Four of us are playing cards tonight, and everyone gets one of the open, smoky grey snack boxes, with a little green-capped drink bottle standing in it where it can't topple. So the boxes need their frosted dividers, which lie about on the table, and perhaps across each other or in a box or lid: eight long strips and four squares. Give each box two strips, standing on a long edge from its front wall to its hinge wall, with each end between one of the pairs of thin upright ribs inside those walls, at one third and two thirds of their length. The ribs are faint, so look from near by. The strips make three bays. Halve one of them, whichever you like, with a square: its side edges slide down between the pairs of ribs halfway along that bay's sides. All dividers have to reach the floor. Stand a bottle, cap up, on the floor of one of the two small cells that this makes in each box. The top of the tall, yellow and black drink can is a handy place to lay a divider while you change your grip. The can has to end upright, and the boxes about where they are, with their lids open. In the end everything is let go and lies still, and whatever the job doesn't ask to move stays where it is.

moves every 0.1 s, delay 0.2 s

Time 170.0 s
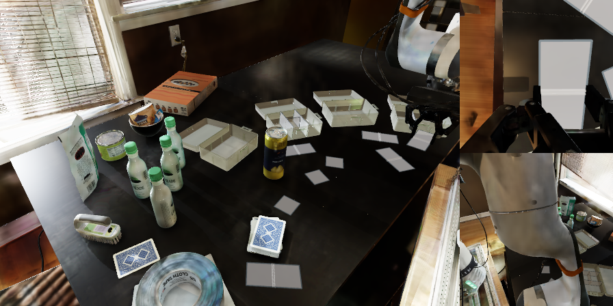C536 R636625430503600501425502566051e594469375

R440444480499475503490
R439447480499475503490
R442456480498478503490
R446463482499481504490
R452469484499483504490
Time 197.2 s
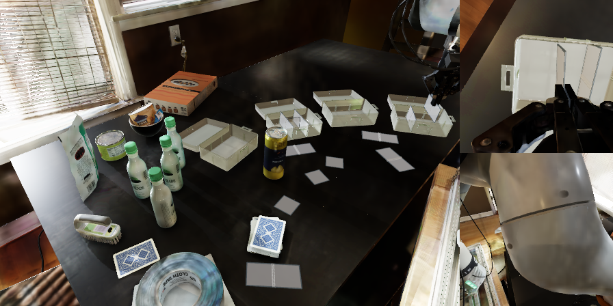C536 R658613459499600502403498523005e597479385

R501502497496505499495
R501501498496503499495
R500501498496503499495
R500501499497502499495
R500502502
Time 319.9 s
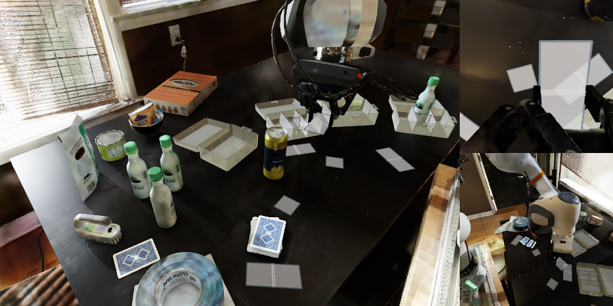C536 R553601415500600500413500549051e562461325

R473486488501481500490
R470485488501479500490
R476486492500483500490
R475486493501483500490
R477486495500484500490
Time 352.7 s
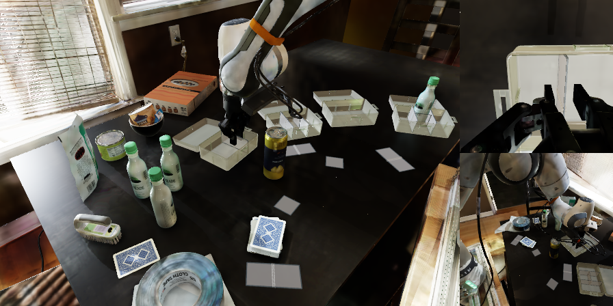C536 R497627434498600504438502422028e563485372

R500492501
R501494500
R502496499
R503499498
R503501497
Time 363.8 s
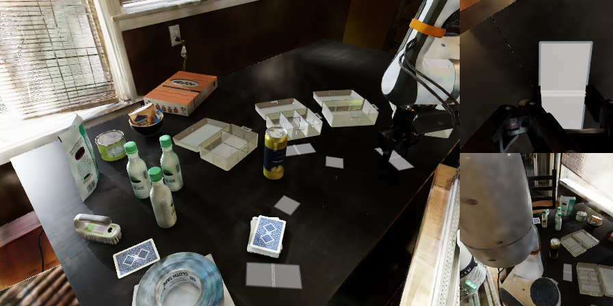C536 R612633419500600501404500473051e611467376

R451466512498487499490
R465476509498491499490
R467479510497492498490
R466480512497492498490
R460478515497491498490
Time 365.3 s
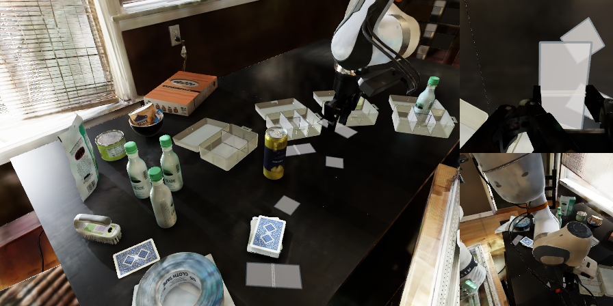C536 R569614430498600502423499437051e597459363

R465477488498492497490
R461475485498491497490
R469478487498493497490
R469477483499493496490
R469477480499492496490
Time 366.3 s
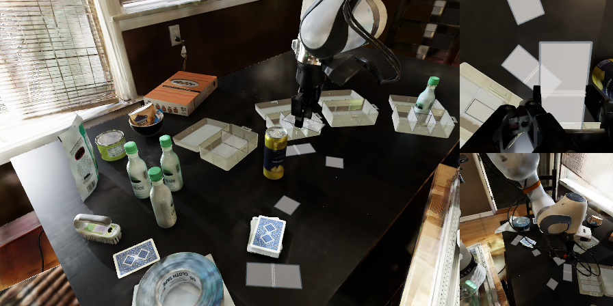C536 R542603421497600501440499420051e591455355

R472479479499493496490
R477484482499494496490
R482489485499495496490
R486493487499495496490
R488495489499496496490
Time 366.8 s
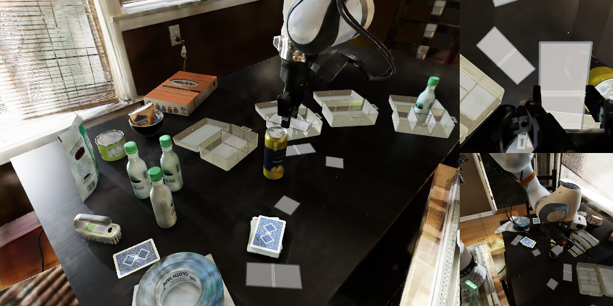C536 R532599414497600501449499414051e590454351

R490495491499497496490
R491496493499497496490
R491497494499498496490
R491497494499498496490
R490498494499498497490
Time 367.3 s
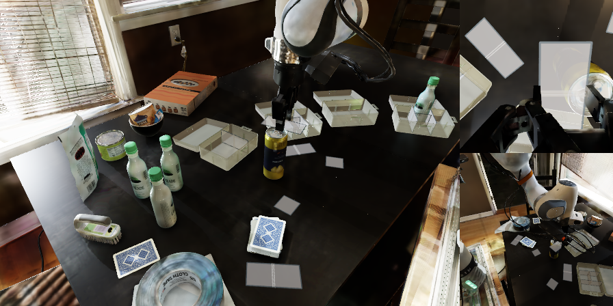C536 R528599410497600501454499411051e589453350

R492498495499498497490
R494498497499499497490
R496498498499500497490
R497497499499500496490
R497497499499500496490
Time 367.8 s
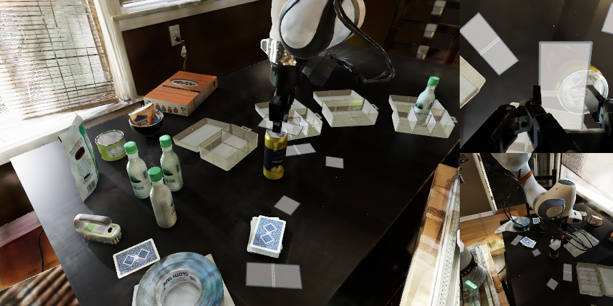C536 R526599409497600500456499410051e588454350

R497497500499500497490
R497497500
hold
hold
R502501501
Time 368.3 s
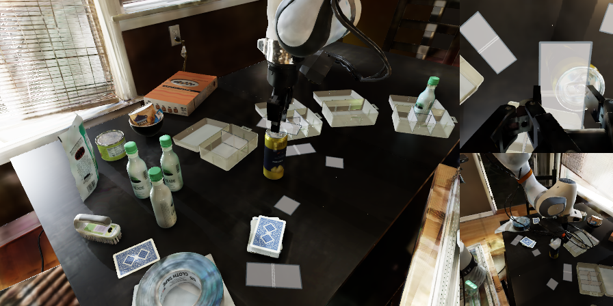C536 R524598408499600500457499410051e588454350

R502501501
R502501500
hold
hold
hold
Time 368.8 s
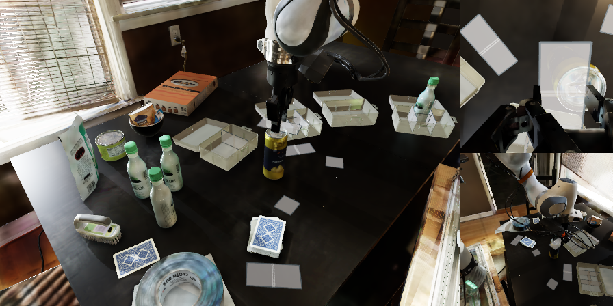C536 R525599409500600499456500410051e587454350

R499501499
R499503499
R499503499
R499503499
R499502500501500500518
R499501501501500500518
R499501501501500500518
R499501501501500501512
hold
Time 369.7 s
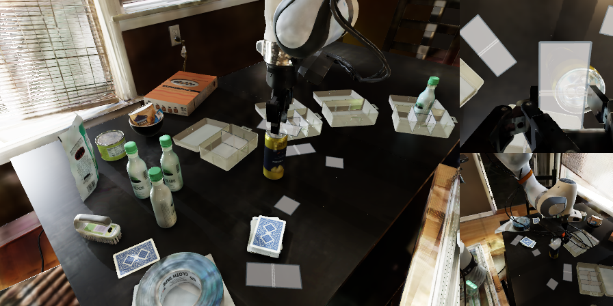C536 R525599408501600499456500410061e587454350

hold
hold
hold
hold
hold
hold
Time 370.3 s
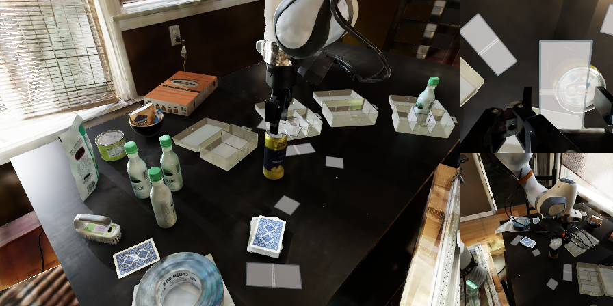C536 R524599408500600500456500410069e587454350

hold
R502493499
R502486499
R502478500
R503470501
R505473502491500503500
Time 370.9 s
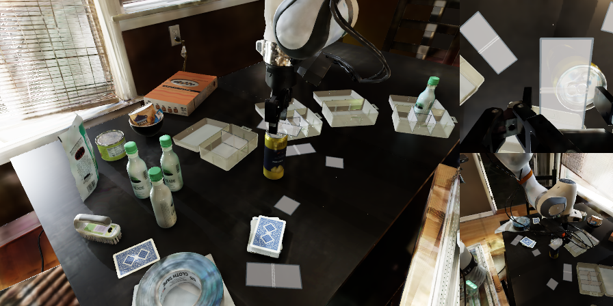C536 R524599409500600501456500410069e587454350

R508478501483500506500
R508483504477499509500
R506487506474499512500
R501490506472498514494
R496493505471498515494
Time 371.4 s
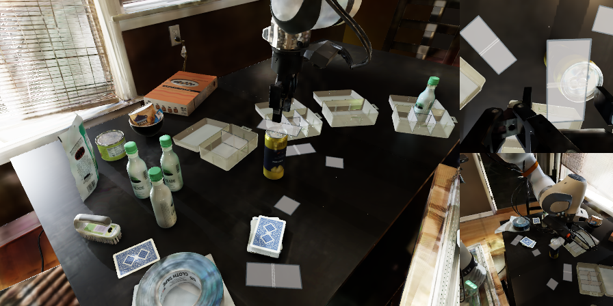C536 R527593411495599490455488412069e590453350

R492495505471497516491
R489495505471498517500
R488494506471498518492
R487493507471498518500
R487493508471498519493
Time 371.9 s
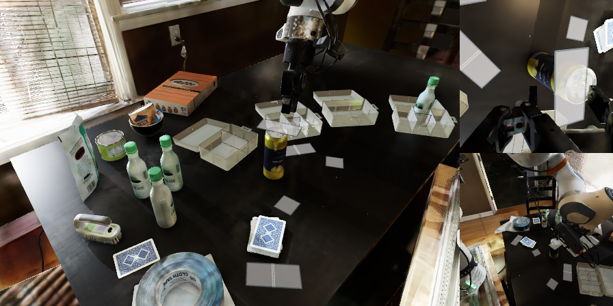C536 R531592414483590460458457420058e592458361

R487493509471499519500
R486495508471499520492
R486496508471500520500
R485497507471500521492
R484497507471500521500
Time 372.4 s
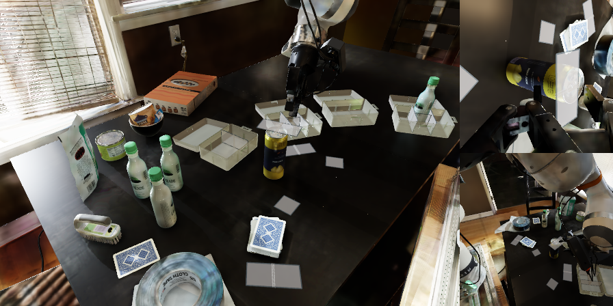C536 R533593415472570434465429439048e595470377

R484496507472501521494
R484495508473501521500
R484492508479501518500
R485490509480501518500
R486488509479501519500
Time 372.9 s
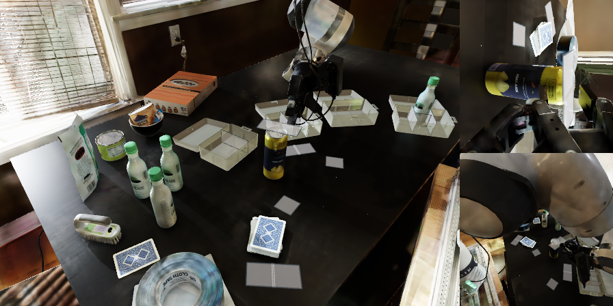C536 R533598415463542417476409465040e598490392

R487486509481502517500
R489486510486502514500
R490484510491502511500
R491480510494502509500
R491476509496502508500
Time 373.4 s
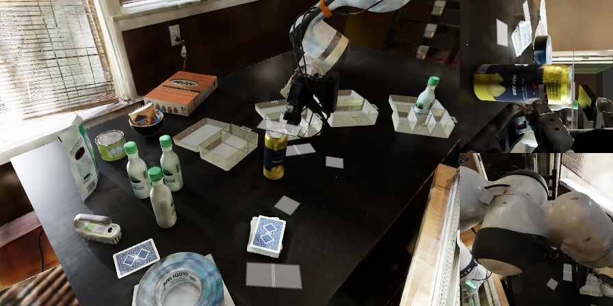C536 R531601414460522411486403482040e599506398

R491475508496502508500
R494480506497502506500
R497489503498501504500
R499497500
R500501498
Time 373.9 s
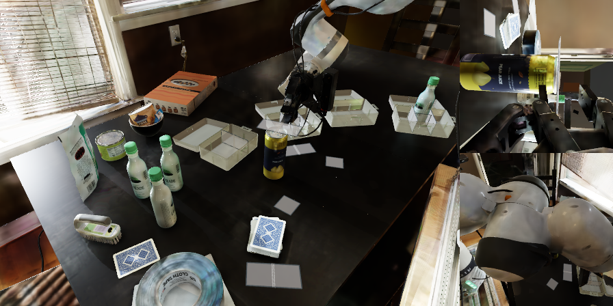C536 R529596417457517411492401485040e600508399

R499502498
R499502499
R500500500
hold
hold
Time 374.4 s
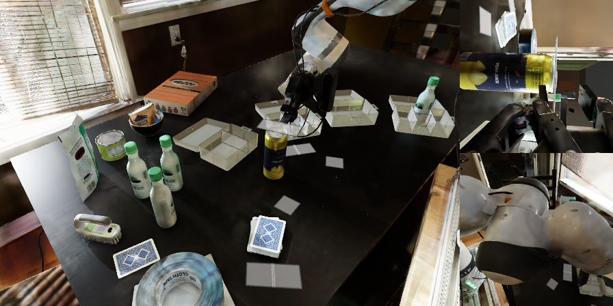C536 R529596417457514411494401487040e601509399

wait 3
R497501491
R493503483
R491503479
R490505477
R492505482
R494504487503501499500
R497503491503501499460
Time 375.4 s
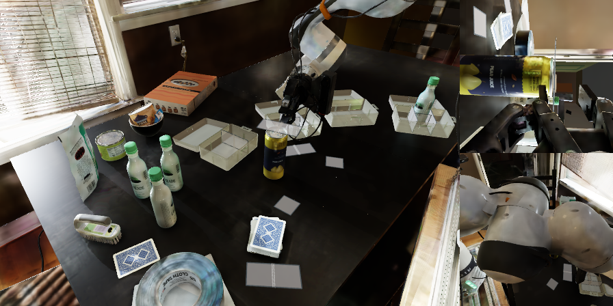C536 R527596413458512410494401489040e600509399

R498503494503502499460
R498503495504502499463
R498504495504502499473
R499504495504502499483
R500502495503501499493
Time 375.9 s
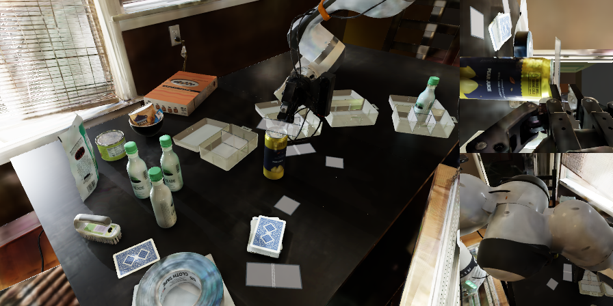C536 R526596412458512410494401489012e600508399

R501503495502501499495
R502503496501500500495
R502503498500500500495
R502503499
R501503501
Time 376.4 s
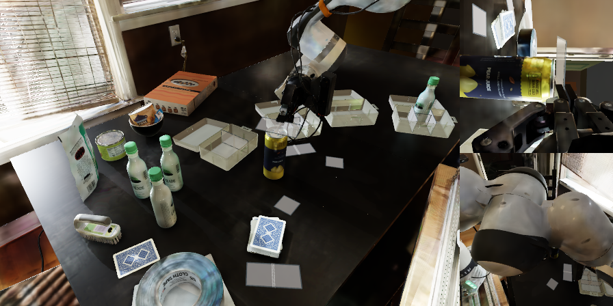C536 R526596410457515411493401486005e600504398

R501503501
R500503501
R500497501
R500491501
R496483503507498496495
R491476504514496493495
R483473506520494490495
R478472504523492488495
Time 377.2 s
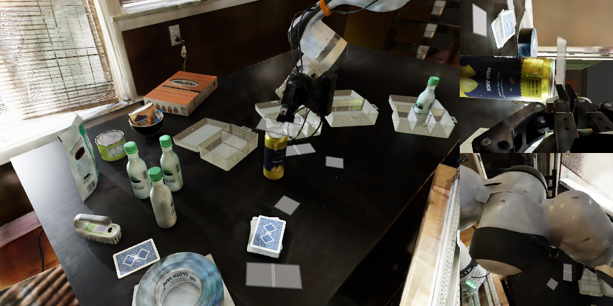C536 R525596411456517412493401485005e599502397

R475476503525492486495
R474481503525492485495
R475487504525493485495
R475491505524493486495
R476495507524494487495
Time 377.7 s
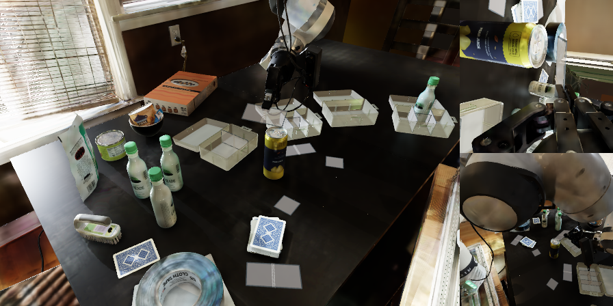C536 R515588415465546419485411456005e592487389

R475498508524494487495
R475502509524495488495
R475504510525495488495
R476509510525495488495
R477512510525495489495
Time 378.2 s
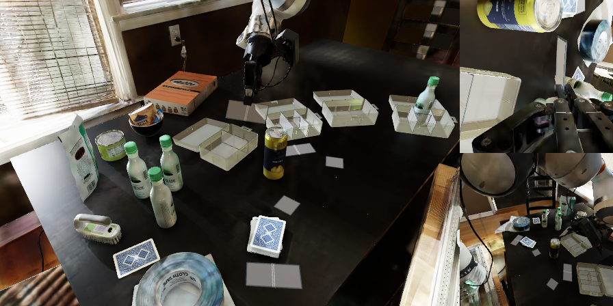C536 R503587418477573435480432430005e584478380

R478516509525495490495
R479520509525496490495
R481522508526496491495
R483524507526496491495
R485524506525496492495
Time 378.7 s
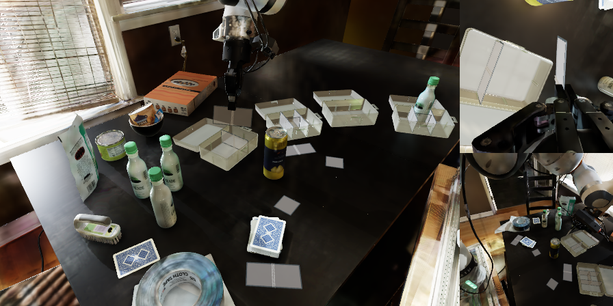C536 R494593422489592461481460411005e575475373

R488521505522497493495
R491517504518498495495
R494514503514499496495
R497512502510500497495
R498510502507500497495
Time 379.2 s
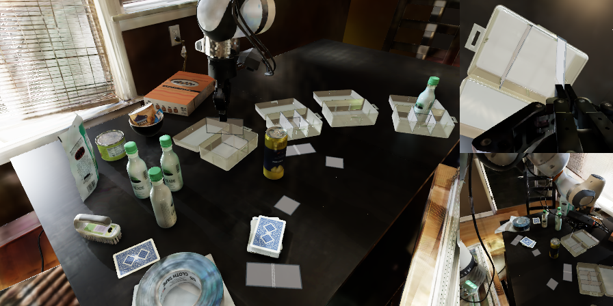C536 R488602424497599488485488402005e568475368

R498509501506501498495
R497510501505501498495
R496511500505501498495
R495512499505501498495
R494510499504501498495
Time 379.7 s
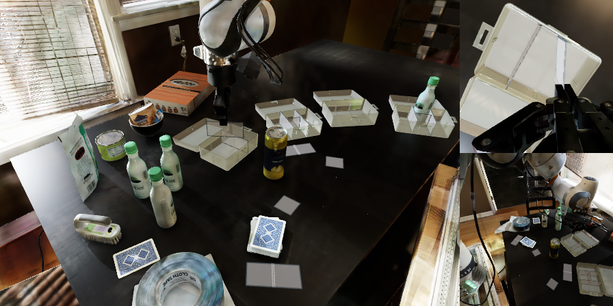C536 R488606425499600496486496401005e566475366

R494508499503501499495
R494506500
R495505500
R495505500
R495505500
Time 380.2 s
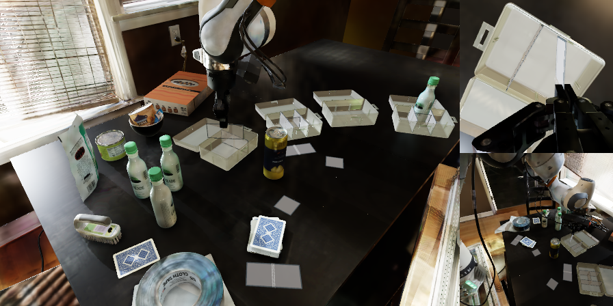C536 R488607425499600499486499401005e565475365

R494505499
R494504499
R495502500
R496500501
R496499502
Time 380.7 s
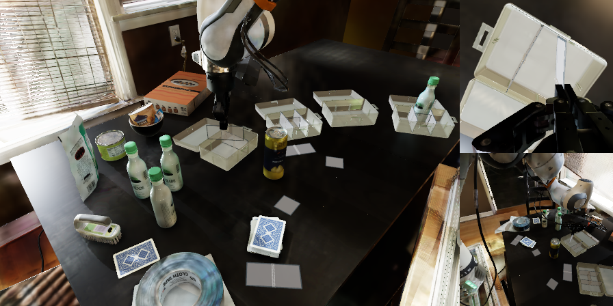C536 R488609425500600500485500401005e565476365

R497499502
hold
hold
hold
R502500500
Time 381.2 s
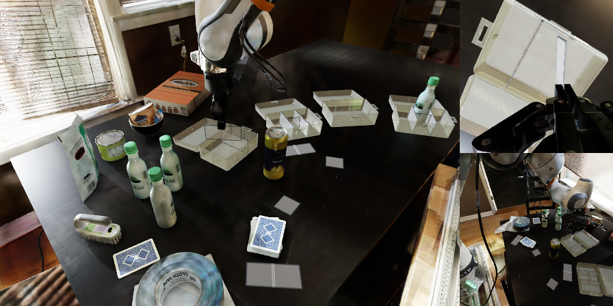C536 R486609425500600501485500401005e564476366

R502499500
R502499499
R502499499
R502499499
R502499499
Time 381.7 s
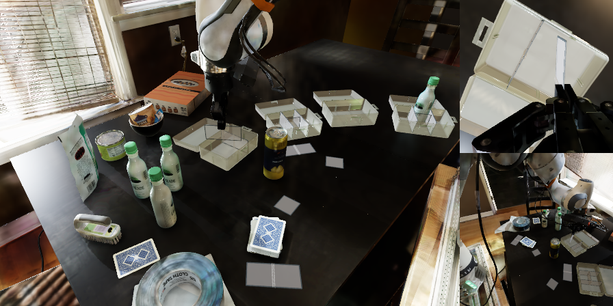C536 R487609426500600500485500401005e565476366

R502499499
R500503498498499500495
R499506498497499500495
R498507498497499501495
R498509500
R498510500
R498510500
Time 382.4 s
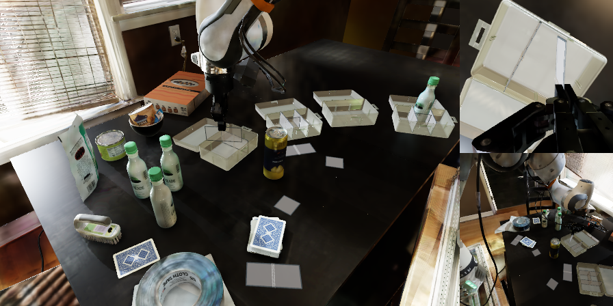C536 R487610425500600499485499401005e565477367

R497510500
R496508501
R496505501
R496503502
R496502502
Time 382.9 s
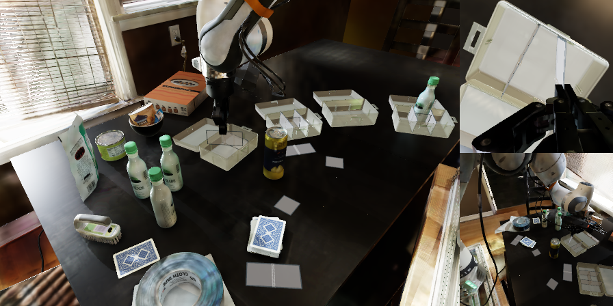C536 R487613424501600497485497401005e564479368

R496501502
R496502502
R496502501
R497502501
R497501501
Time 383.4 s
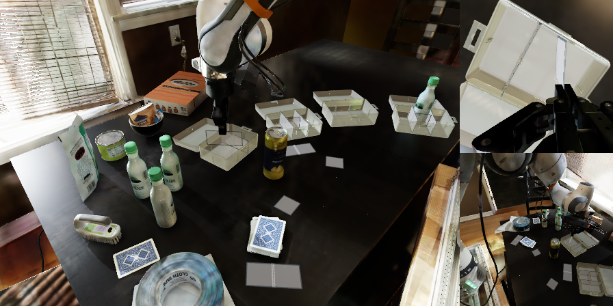C536 R487613425501600497486497401005e564479368

R498501500
hold
hold
hold
hold
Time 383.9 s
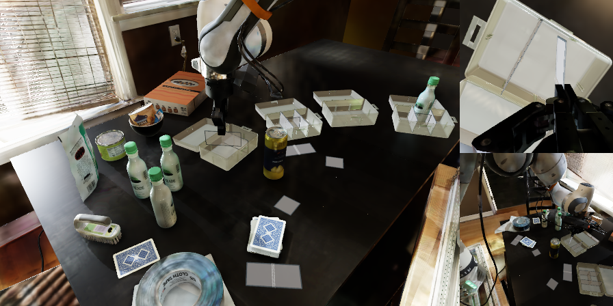C536 R486613425499600497486497401005e564479368

hold
R501500500500508500495
R501500500500515500495
R502501501500522499495
R502502501501525498495
R502502500501527498495
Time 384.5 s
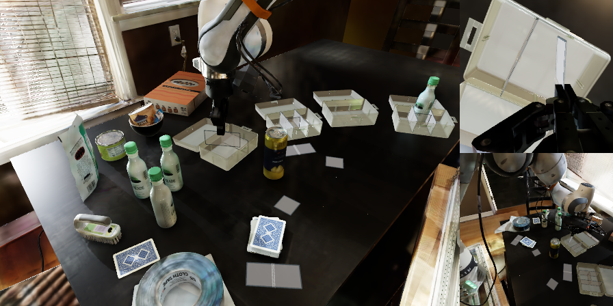C536 R486613425498600496479496402005e564479368

R501502499501527498495
R500502499501527498495
R501502499502527498495
R501502499502520498495
R502501499502513498495
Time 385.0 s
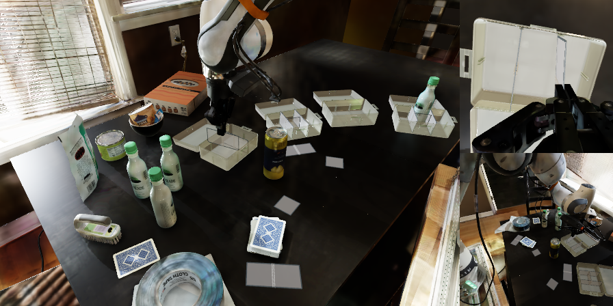C536 R486614426497600496450495413005e563480367

R502501498501507499495
R503500499501505499495
R503500499501504499495
R503500499501503498495
R503500498501502499495
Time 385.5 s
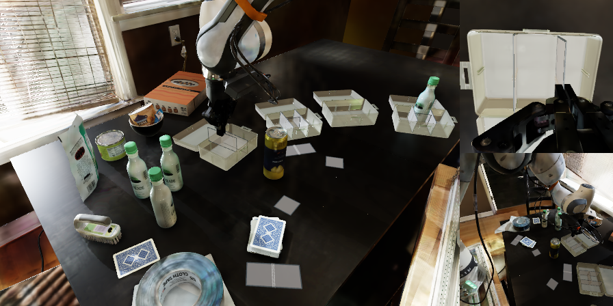C536 R486614426497600497440496420005e561480366

R502500497
R502500497
R502499498
R502498499
R502498500
